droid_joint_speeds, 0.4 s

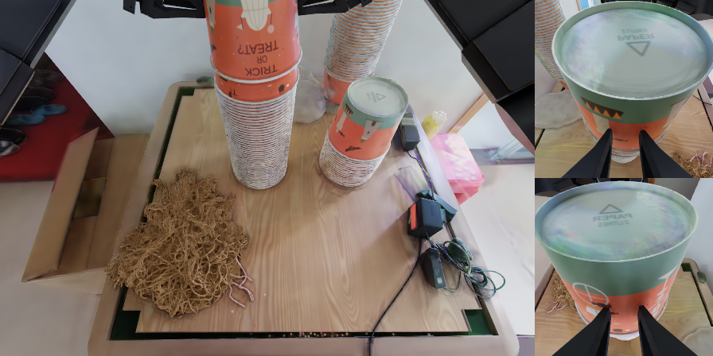R joints -68 20 46 -60 -89 60 70, 643 -25 437, -4 86 -50, 100 4 -2, 25. L joints 64 -34 -44 67 94 -59 -70, 633 127 438, 6 -87 -50, -100 -8 3, 25. Torso joints 20. Base. Camera 220 24 609, 52 0 -85, 0 -100 0

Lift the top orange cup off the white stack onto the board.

[-0.47, 0.05, 0.18, -0.04, -0.52, -0.26, 0.22, 0.75, 0.51, -0.06, -0.22, 0.04, 0.48, 0.26, -0.22, 0.75, 0.000, 0.000, 0.000, 0.000]
